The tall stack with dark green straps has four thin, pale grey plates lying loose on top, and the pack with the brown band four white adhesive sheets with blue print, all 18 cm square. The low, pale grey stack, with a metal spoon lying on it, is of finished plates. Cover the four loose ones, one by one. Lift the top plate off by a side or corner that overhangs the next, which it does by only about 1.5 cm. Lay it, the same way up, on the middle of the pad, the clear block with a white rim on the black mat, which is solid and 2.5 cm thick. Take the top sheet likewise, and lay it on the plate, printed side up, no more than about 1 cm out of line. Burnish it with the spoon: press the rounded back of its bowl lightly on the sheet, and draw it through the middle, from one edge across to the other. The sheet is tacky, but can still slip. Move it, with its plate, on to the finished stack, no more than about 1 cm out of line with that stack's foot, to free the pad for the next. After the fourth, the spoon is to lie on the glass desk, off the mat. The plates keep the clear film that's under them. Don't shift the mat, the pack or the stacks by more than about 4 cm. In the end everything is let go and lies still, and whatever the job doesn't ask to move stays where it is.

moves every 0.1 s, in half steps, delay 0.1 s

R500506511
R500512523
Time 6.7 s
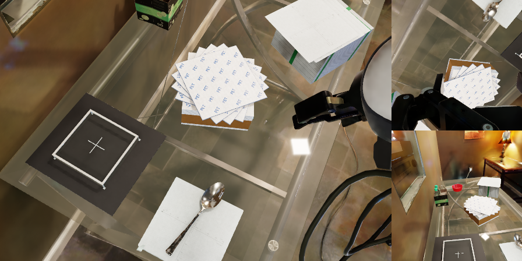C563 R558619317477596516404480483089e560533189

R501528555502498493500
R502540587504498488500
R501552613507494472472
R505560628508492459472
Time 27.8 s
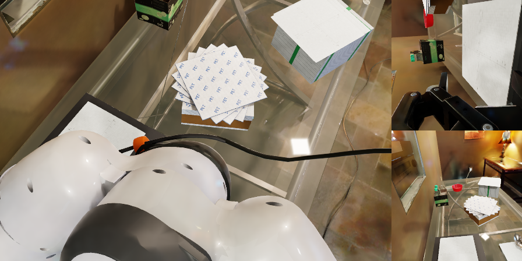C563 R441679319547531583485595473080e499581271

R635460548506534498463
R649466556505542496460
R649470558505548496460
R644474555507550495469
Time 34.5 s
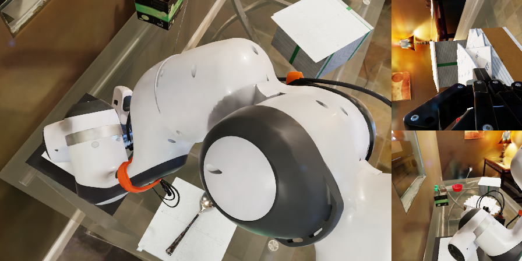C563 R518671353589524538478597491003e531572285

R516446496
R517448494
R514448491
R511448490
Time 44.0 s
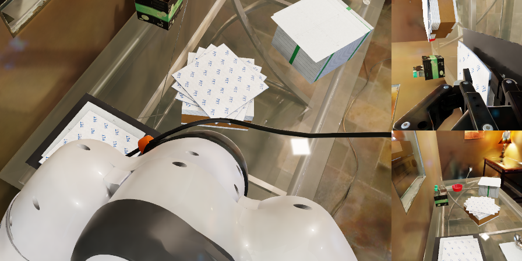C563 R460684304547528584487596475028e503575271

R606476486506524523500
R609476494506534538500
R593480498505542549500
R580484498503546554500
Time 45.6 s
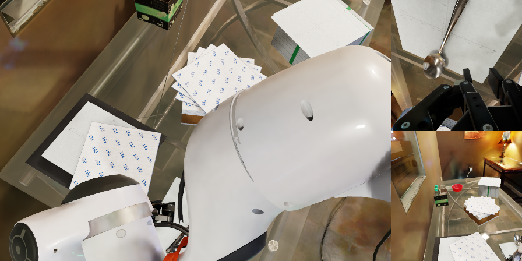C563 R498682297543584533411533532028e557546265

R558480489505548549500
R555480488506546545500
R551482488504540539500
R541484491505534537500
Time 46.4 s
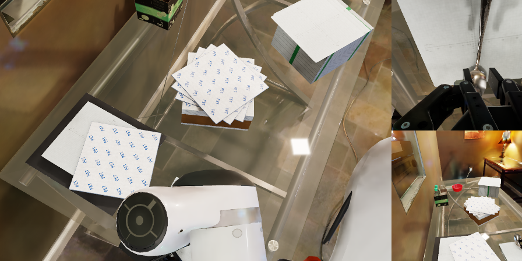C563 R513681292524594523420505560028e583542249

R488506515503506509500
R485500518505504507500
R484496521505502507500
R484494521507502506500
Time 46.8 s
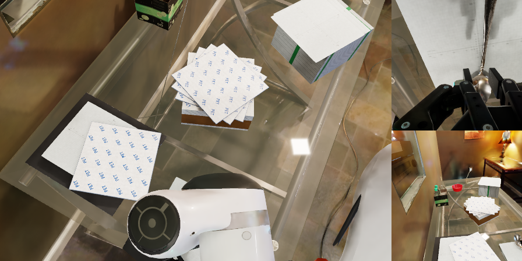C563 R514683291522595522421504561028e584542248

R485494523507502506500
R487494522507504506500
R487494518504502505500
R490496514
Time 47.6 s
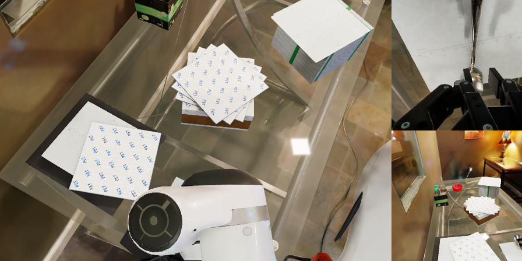C563 R512682294519595524422500562028e585543249

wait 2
R499490498
R496482500
R478478499500496496500
R466476500501494491500
R454484498501480478500
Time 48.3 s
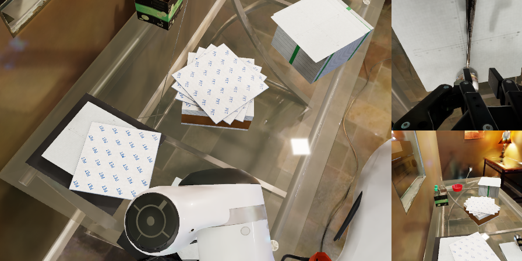C563 R510681294518595525421499561028e585543250

R445490497501466468500
R447498501504454458500
R456502508507448450500
R465500515508446446500
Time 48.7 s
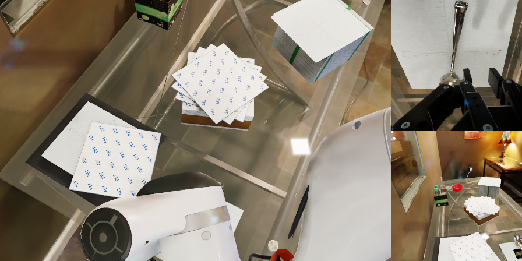C563 R500681292524593529412507547028e574543256

R470496517510444445500
R473492519510444445500
R473490519508444446500
R475490518508442448495
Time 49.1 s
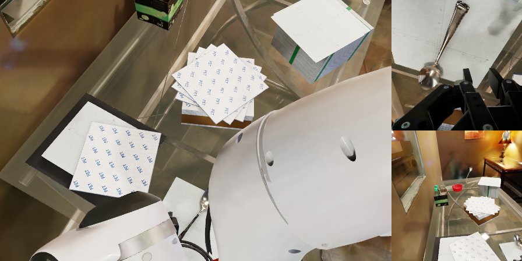C563 R493683293536582543407531519028e553542261

R472492517506442449495
R471494513506442449495
R469498509504442447500
R468502506502442448500
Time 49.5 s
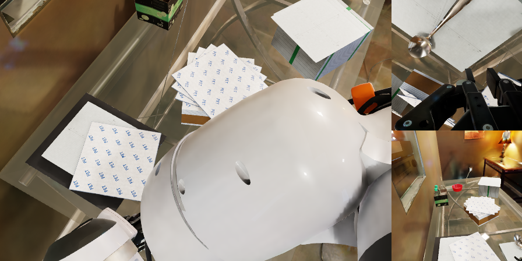C563 R488681295539570560415552495022e540544263

R467504504500444449500
R467504504501444446500
R467504504501444446500
R465504502501444446500
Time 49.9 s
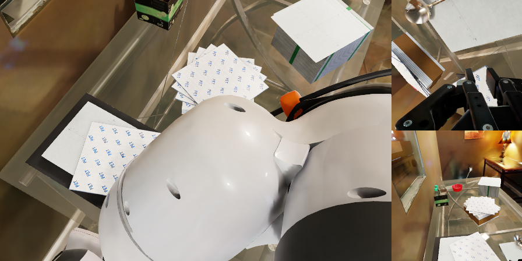C563 R482682295535559573435571474022e531549265

R462504501504446447500
R460502500504446447500
R457500499504446447500
R455500500505450449500
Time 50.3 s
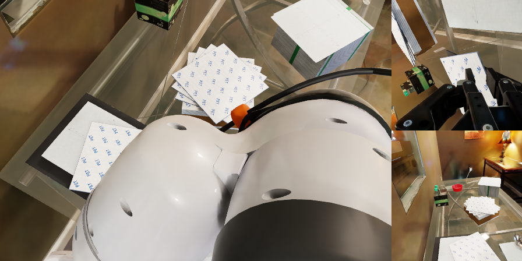C563 R476683295526550582458583463022e524552266

R453500500504454454500
R450502504503464463500
R447506507503472469500
R455512517502484478500
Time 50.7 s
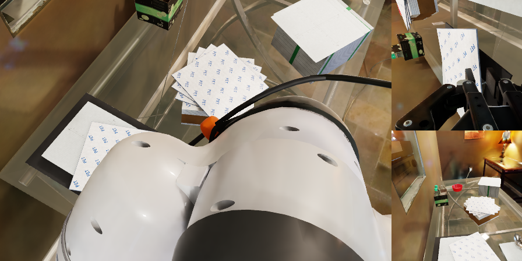C563 R468683294515544588484589458022e519555266

R463520527503492484500
R480522527500498487500
R493520526500500489500
R500512517498500490500
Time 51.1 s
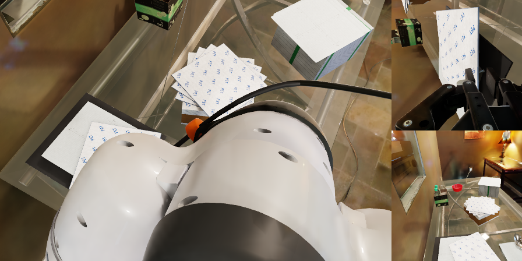C563 R462685297513543590490590458022e516558268

R503506509501500491500
R503500503501498491500
R503498501502498493500
R503496501502498493500
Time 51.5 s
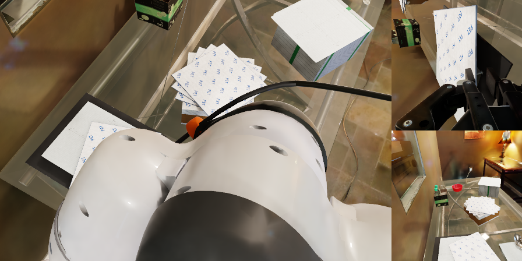C563 R462687299513543589491590458022e515560269

R503496503502498493500
R503496501500500494500
hold
hold
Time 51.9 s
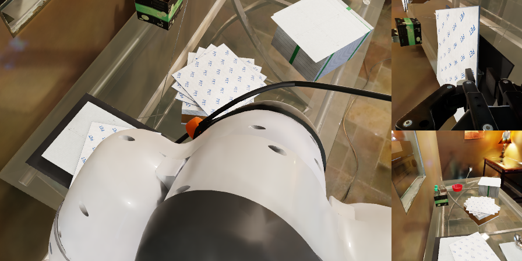C563 R462687299514542590493591459022e515560269

hold
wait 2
R503506509
R505512524
R508518538
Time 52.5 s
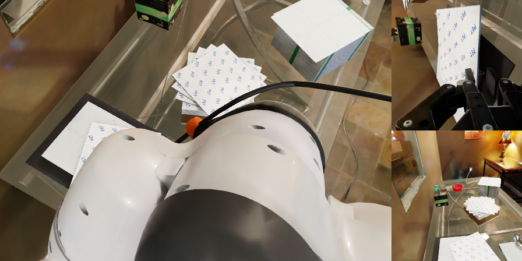C563 R462687299514542590494591459022e515561270

R510524550
R509526548
R507528542
R502524529
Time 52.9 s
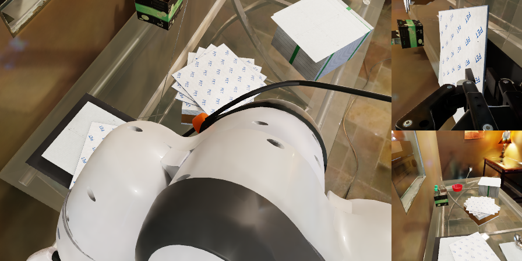C563 R464688306516540590494591460022e516563271

R499520520
R496516512494496502500
R496512508494496502500
R496506508
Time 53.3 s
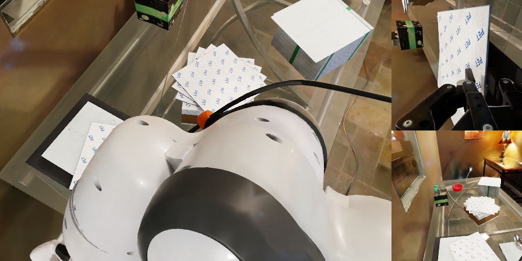C563 R464690307516541590494591460022e516564273

R500502511499498503500
R500494511504498500500
R499488509511496500500
R501482508516496498500
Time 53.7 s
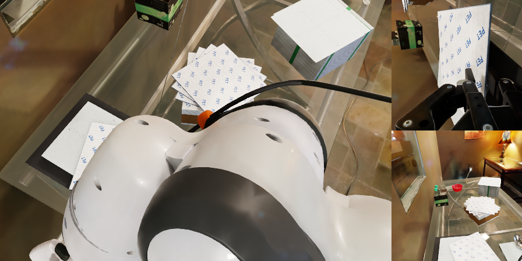C563 R464689308516540590494592460022e516564273

R498480505521496499500
R496488501517496500500
R496496501511498502500
R497500503507498506487
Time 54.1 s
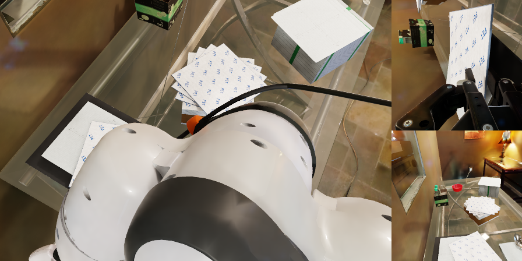C563 R464686308517533593498594467022e514564272

R498502505505500507487
R500502506503500508490
R500502506503500508500
R500502504502498506500
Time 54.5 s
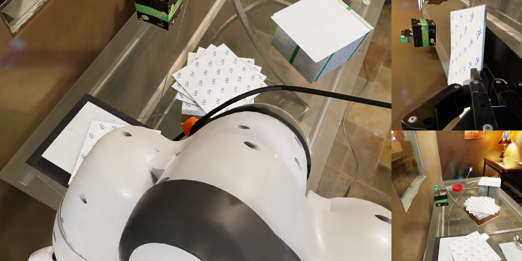C563 R464686308516532593497595468009e513565271

hold
hold
hold
hold
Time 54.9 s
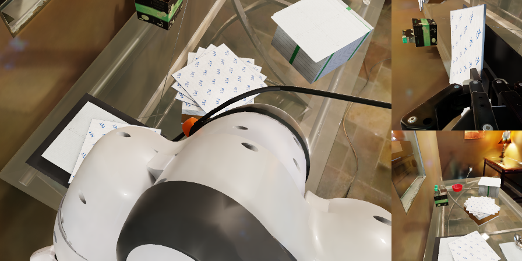C563 R464686309515531594495595470010e513565271

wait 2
R502498499500500500490
R502496499500500500490
R500494500500500500492
R500492500
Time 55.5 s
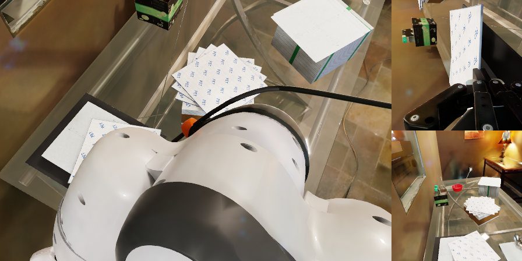C563 R464686309515531594496595470003e513565271

R501478502
R501464504504500499500
R501452508508500499496
R503442509510500498496
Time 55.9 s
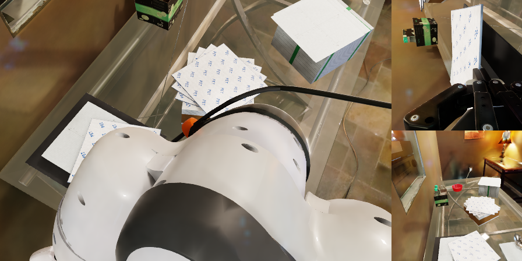C563 R463685309515530594495595471003e513564271

R506436511509500497496
R508432510511500496497
R509432507509500495496
R510434503506502493496
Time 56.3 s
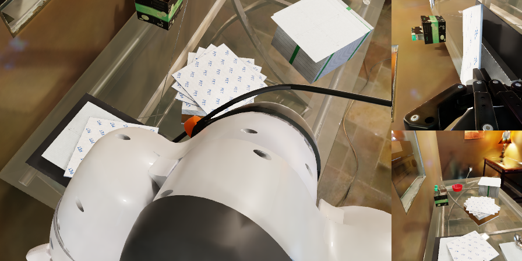C563 R463680311514526595495596474003e514561269

R513436500502502495497
R515440499502504493497
R515454501500504494497
R515468501499504492497
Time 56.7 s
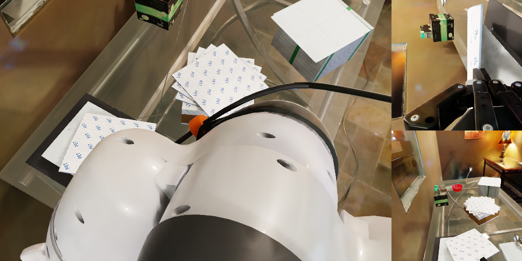C563 R462673311513524596494597477003e515557266

R515478499497504492497
R514484497495504493497
R512486498495504493497
R513486500495504493497
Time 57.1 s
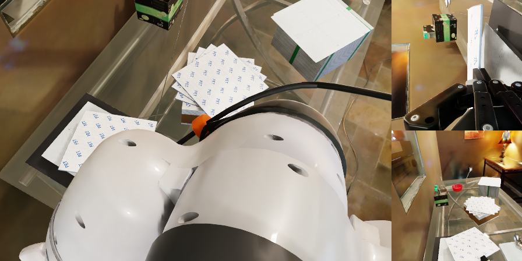C563 R463672311514523596494597477003e516556265

R509486501498502494497
R506490500
R504496499
hold
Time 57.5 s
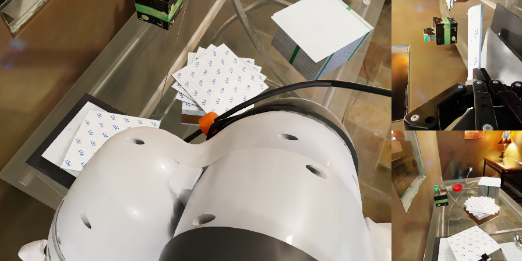C563 R464670311515524596497597476003e518554265

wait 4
R489500506
R481498511
R478500532498506501497
R476504551498510501497
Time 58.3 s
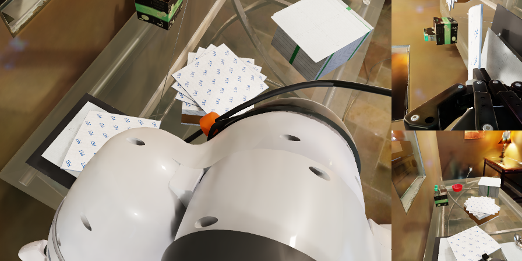C563 R464669312515524596497597476003e518554264

R486516571496520501497
R497532584494530502497
R494542577492532503497
R485548563492532501497
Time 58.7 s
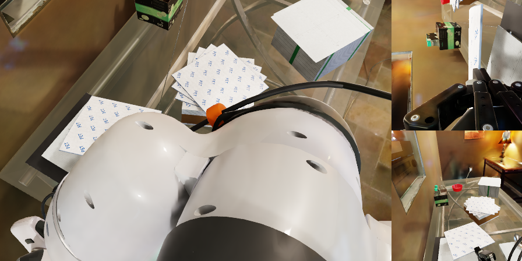C563 R462668321523524594494597476003e518556266

R463540539492532501497
R445530518492536501497
R424520496493536498497
R411514478495536498497
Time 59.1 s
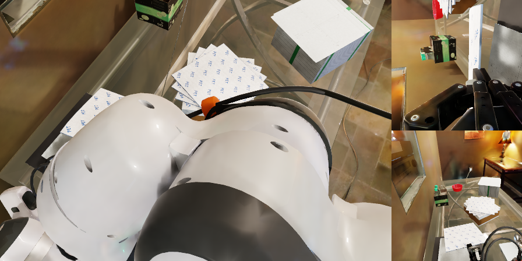C563 R458670327535530589487595473003e515562270

R415526467498528494497
R427540465498520494497
R454558472500514494497
R478570480502512493497
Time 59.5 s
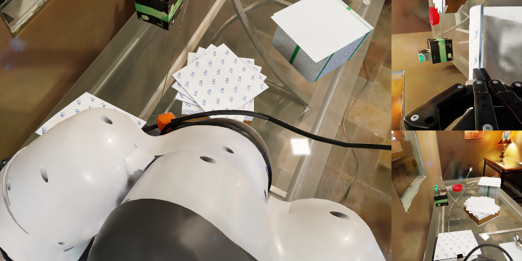C563 R443670322543533584483595472003e505571270

R497564491502510493497
R503554497504508492497
R504536500506508493497
R505522502507506495497
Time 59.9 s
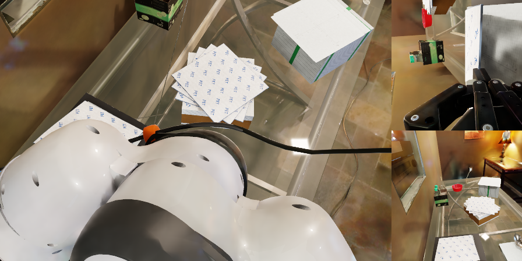C563 R442677321545534582484594470003e502576270

R503514503509504495497
R503512503509504495497
R504512500509504495497
R504512500509504495497
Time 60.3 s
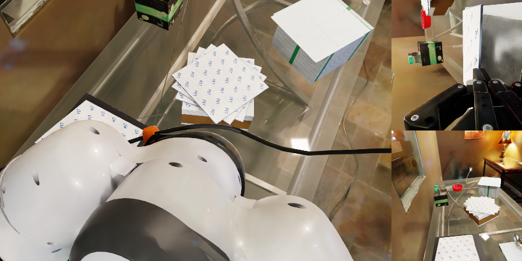C563 R442677321546534582484594470003e501578271

R502514499507502495497
R500512500
R499506503
R500500504
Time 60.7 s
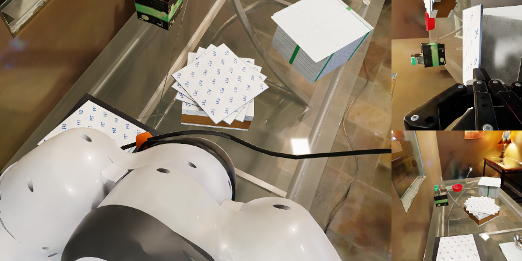C563 R442679320548530582486595473003e499580270

R500496504
R501496502
hold
hold
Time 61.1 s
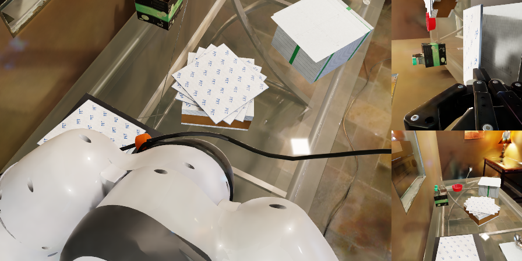C563 R442679321548530583486595474003e499581270

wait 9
R501496502
R501496502
hold
hold
hold
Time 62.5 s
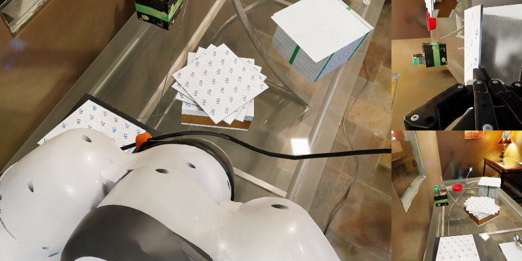C563 R443679321548530583486595474003e499580270

hold
hold
R498502501498500501540
R498502501498500501540
R498502501498500501540
